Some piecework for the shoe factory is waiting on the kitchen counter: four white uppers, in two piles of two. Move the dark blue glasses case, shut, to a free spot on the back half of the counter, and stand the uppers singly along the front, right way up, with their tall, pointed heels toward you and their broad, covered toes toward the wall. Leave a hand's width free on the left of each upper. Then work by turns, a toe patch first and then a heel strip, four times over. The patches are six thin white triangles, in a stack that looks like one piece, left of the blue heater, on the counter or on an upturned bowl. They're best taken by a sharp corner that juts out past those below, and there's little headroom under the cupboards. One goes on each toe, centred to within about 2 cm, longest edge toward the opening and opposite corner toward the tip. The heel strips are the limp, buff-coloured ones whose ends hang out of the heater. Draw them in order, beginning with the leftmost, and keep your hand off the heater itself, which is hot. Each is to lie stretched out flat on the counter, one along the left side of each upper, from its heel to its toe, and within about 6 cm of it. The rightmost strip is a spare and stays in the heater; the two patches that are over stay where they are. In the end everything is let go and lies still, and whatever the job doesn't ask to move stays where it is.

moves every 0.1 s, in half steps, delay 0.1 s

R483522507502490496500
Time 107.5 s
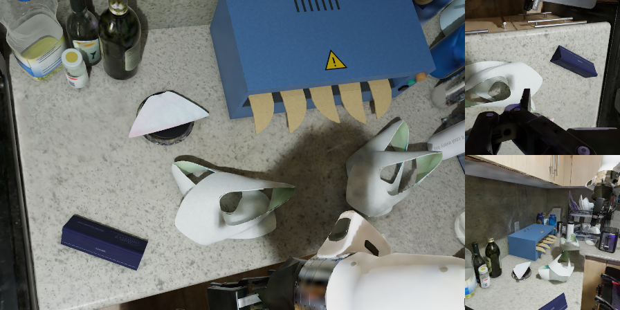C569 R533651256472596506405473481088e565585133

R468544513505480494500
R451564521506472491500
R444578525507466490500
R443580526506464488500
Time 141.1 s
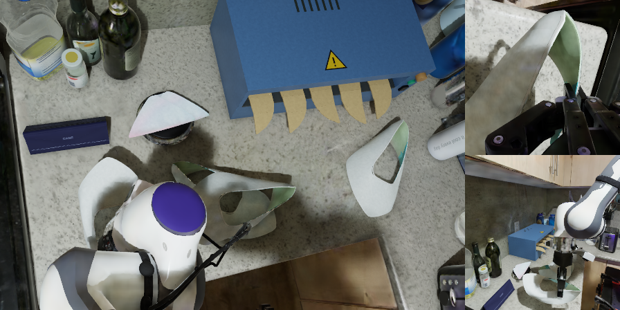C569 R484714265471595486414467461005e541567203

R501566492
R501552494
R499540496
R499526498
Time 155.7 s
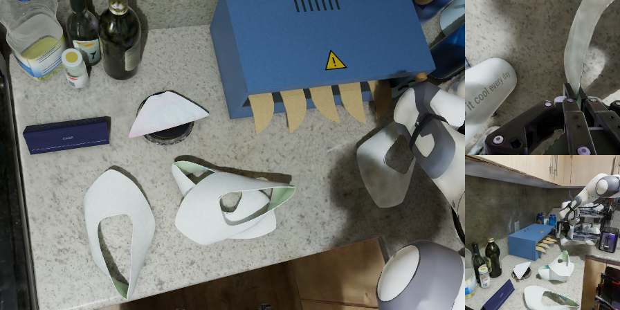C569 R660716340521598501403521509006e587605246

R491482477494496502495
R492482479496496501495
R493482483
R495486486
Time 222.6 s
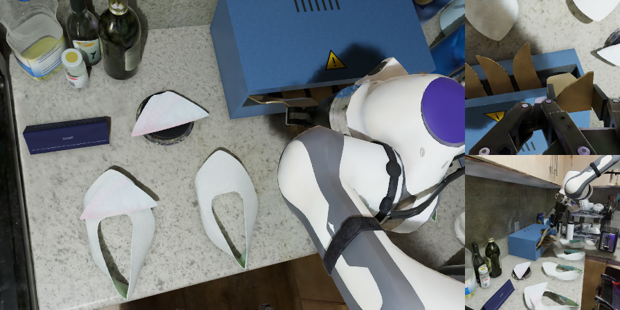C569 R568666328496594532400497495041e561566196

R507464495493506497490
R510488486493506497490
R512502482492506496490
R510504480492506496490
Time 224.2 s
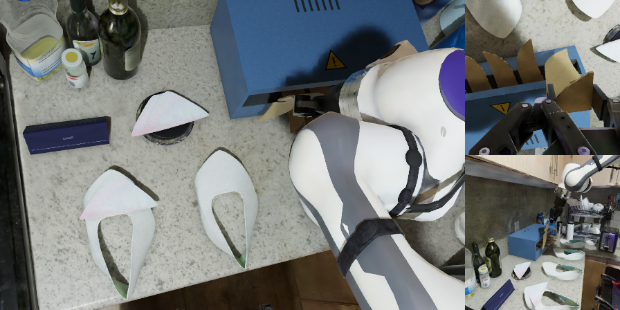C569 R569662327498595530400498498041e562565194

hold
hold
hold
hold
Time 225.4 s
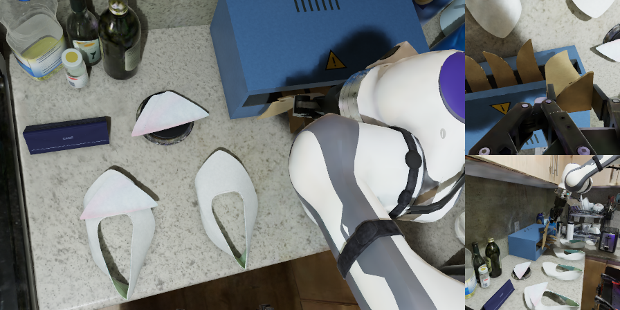C569 R569662327498595530400498498041e562565194

hold
hold
hold
hold
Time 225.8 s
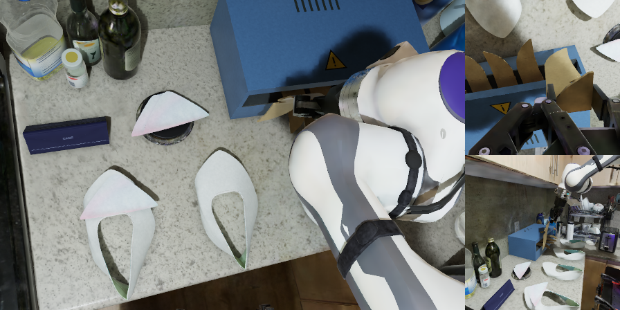C569 R569662327498595530400498498041e562565194

hold
hold
hold
hold
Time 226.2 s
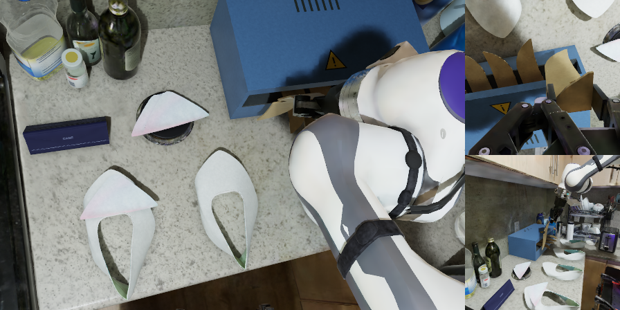C569 R569662327498595530400498498041e562565193

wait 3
R470500492
R441500483
R419500477
R407500470
R405500467
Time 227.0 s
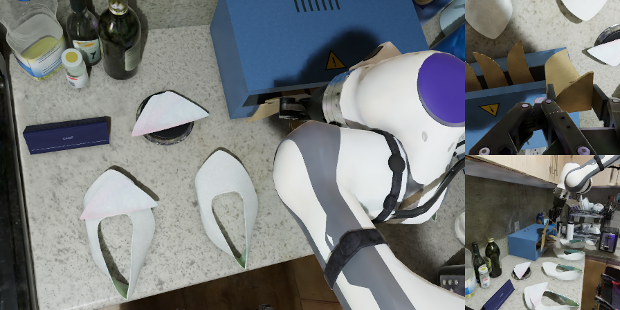C569 R559663325497595530400498495041e562565192

R409498466
R412498467
R412498467500504500490
R415500467
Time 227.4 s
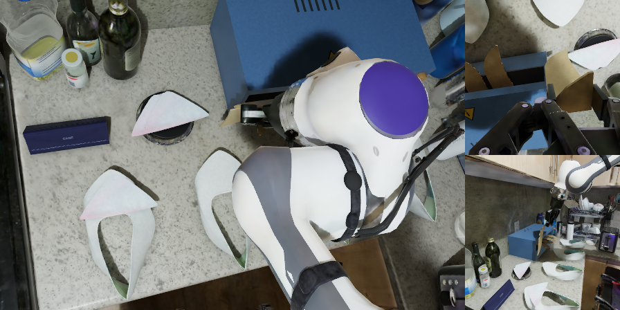C569 R545663321497595530400498495041e561565189

R415500467
R412500467
R416500469
R415500467
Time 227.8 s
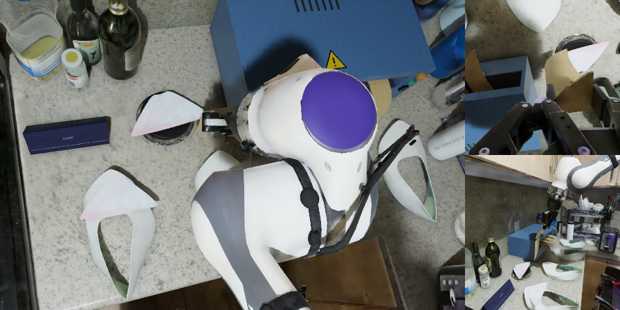C569 R531663317496595530400498494041e560565188

R415502467
R417502471
R416502469499504498490
R416502469
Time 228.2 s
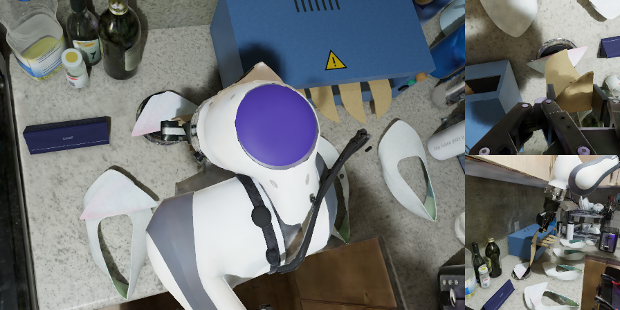C569 R517663313496595530400497493041e559565187

R417502471
R417504471499506498490
R417506471499506498490
R420510474498506497490
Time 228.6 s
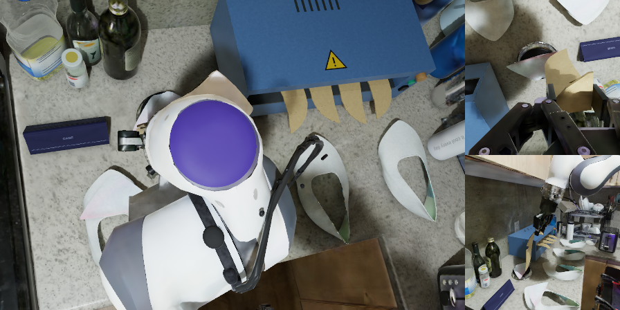C569 R503662308494595530400496492041e557565187

R418510475498506497490
R415510477497506495490
R416508482497506495490
R412508484497506495490
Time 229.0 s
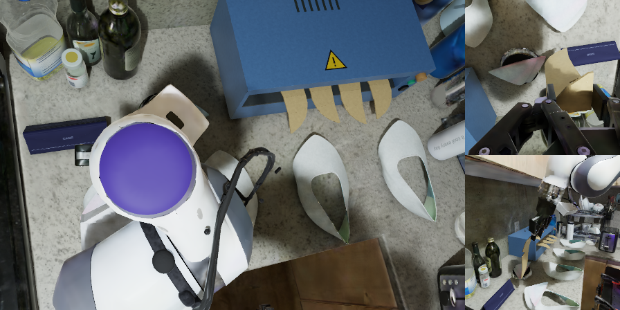C569 R490663303493595530400496491041e554565187

R411508485497506495490
R413508486497508495490
R412508484497508495490
R412510484495508493490
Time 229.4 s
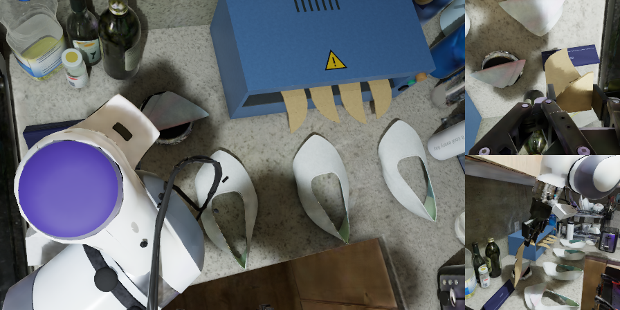C569 R476663299493595531401495491041e551565190

R413510486497506492490
R416528486495506493490
R420544488493506493490
R431554490493508493490
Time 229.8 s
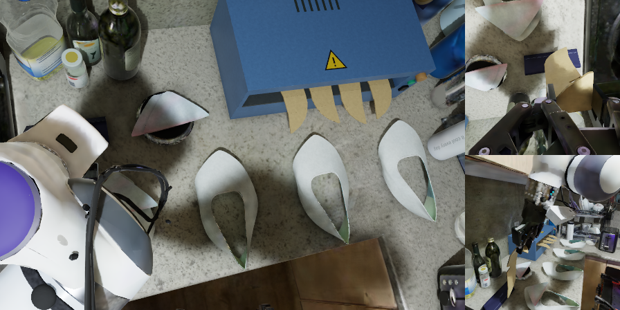C569 R464665295493595530401496490041e546565194

R453574497490508493490
R471588501490508493490
R484594504490508493490
R493592487489508495490
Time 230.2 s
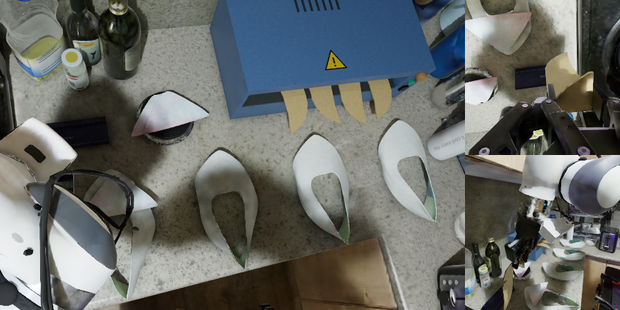C569 R459676293496597525400498491041e540567199

R501588470487506495490
R505578455487506495490
R507572438485506496490
R509568427484508499490
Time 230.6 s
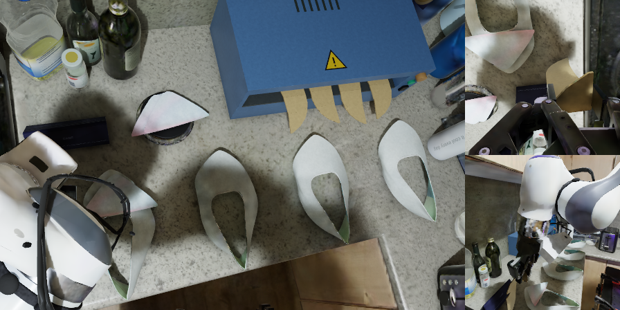C569 R460688288499598520400501490041e536568203

R510566421483508500490
R513570422483508500490
R515574421482508498490
R512574425482508498490
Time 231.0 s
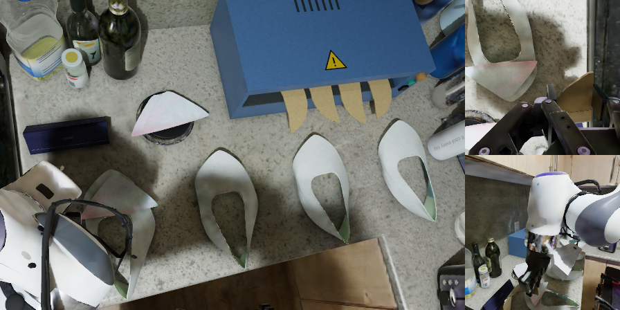C569 R462697278501599514400502490041e535568203

R512578427482508498490
R510580429482508498490
R510580431482506498490
R508584433480506497490
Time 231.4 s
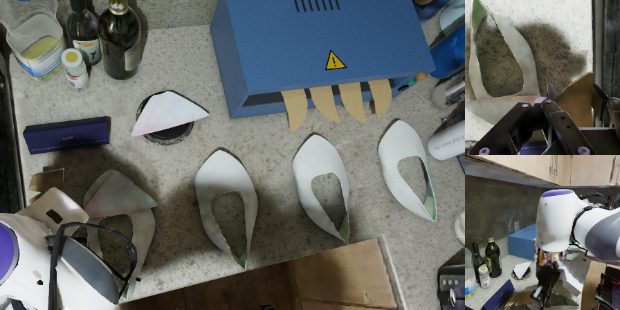C569 R465707268503600506400503491041e533569204

R509588434480506497490
R507588438480504497490
R507590441480504497490
R505588445480504497490
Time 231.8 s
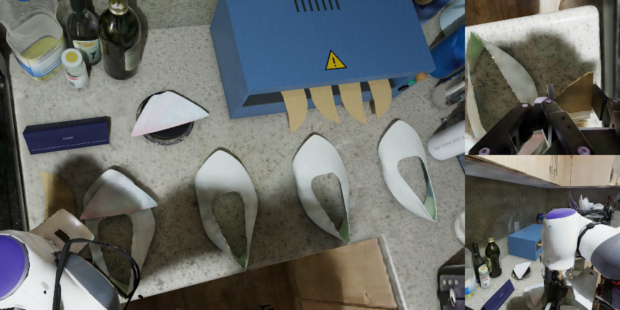C569 R467718260505600499400505492041e529571208

R504582450482504498490
R501568460484504499490
R498558467487504499490
R499548471488504501490
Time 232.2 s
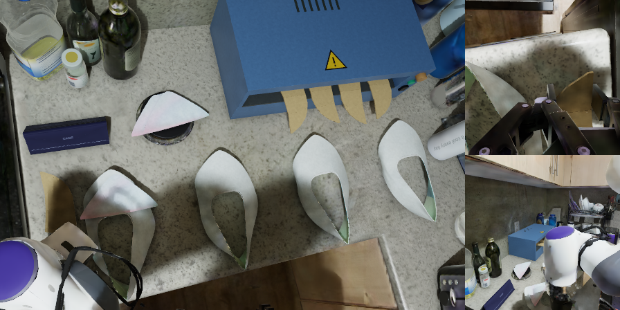C569 R468728254506600493401506491041e524574212

R497542475490504500490
R495536476490504500490
R496532478492504499490
R494530482493504500490
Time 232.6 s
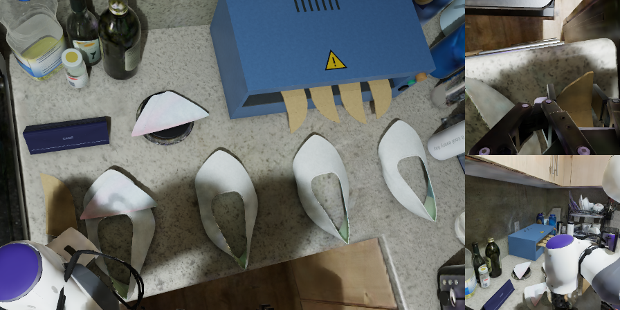C569 R469733252507599490401506491041e522576214

R494528485494504502490
R494528485494504502490
R496528484494504502490
R494522485494504502490
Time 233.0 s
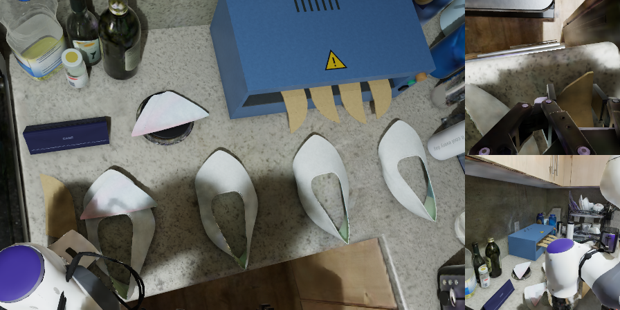C569 R469736251507599490401506491041e520578216

R494518485494504499490
R495512486494504499490
R493510487496504501490
R495508489496504501490
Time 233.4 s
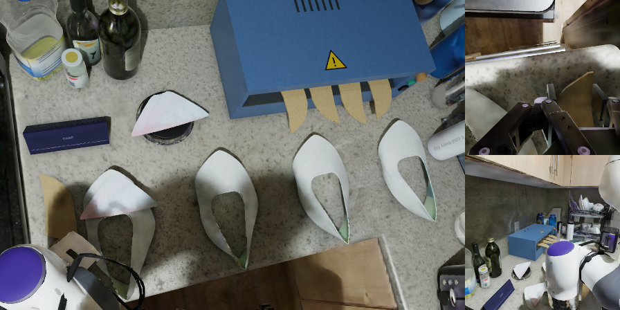C569 R469737251507599490401506491041e520578216

R495508489496504501490
R496508491496504501490
R495508493
R497504500
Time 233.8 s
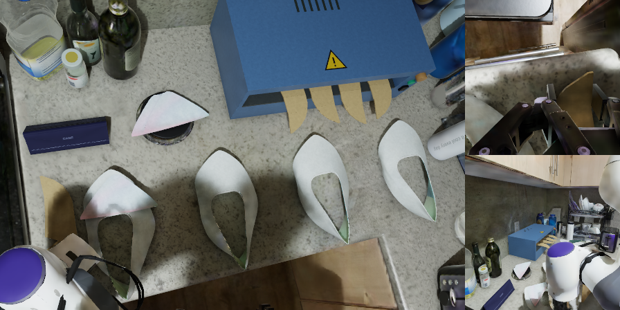C569 R469737249506599488400506492041e519579217

R498502504
R499500506
R499500506
R500500503
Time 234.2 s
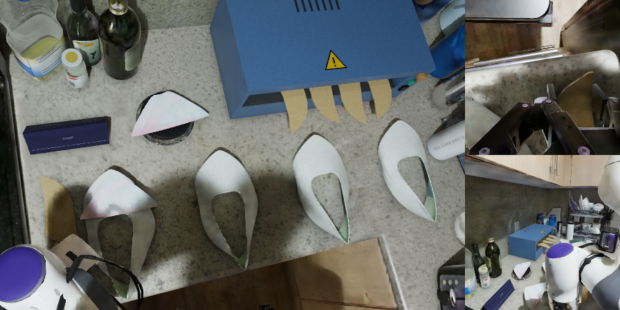C569 R468738249506599488400505493041e519579217

hold
hold
hold
R502498499500500500514
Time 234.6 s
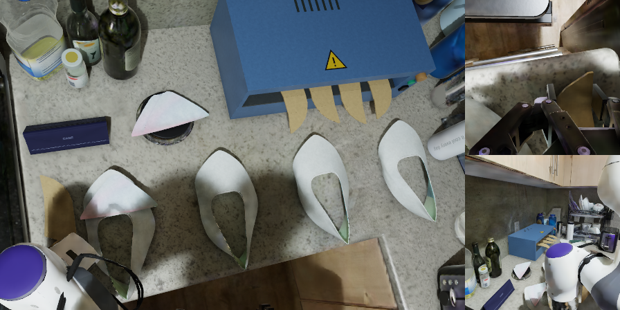C569 R468738250506599488400505493041e519579217

R502498499500500500510
R502498499500500500510
hold
hold
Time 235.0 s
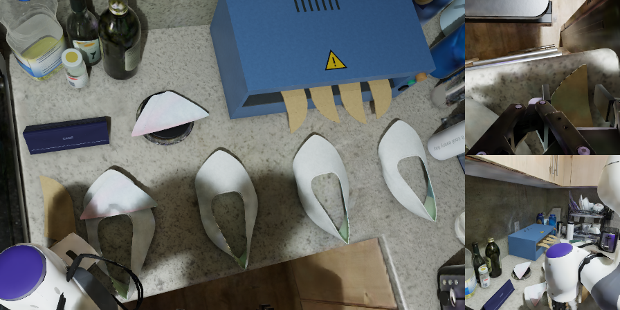C569 R468738250506599488400505493051e519579217

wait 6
R502470499
R502442499
R505418504500502497500
R510400507500504497500
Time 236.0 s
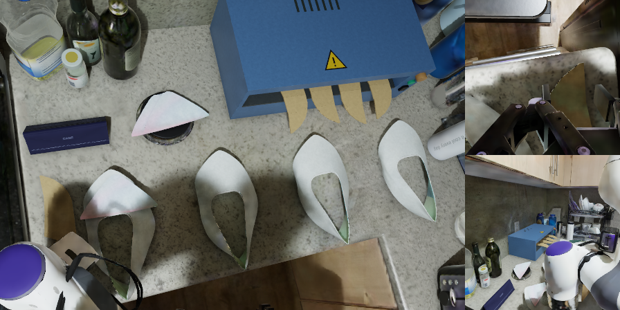C569 R468734250506599488400505493051e521577215

R524400523502512496513
R536408536502520496513
R549428551503528493510
R556446561504536492500
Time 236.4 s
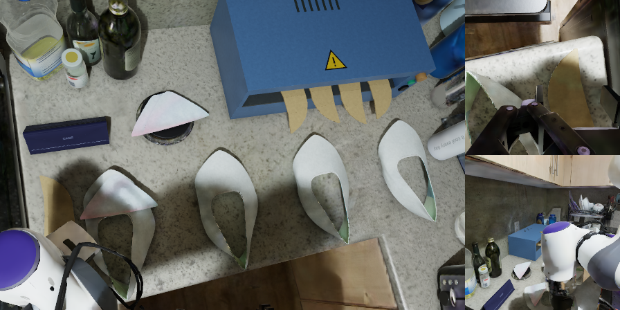C569 R470721255505599488400505499064e528572210

R558462567506540491500
R554472572506542491500
R553480578506542488500
R553484580506542488500
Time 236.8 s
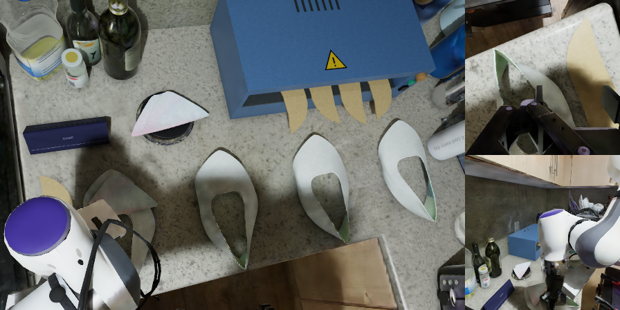C569 R478717265505599489402507518064e532571209

R553490585506542488500
R555494586508540487500
R555500586507540485500
R553504588507540485500
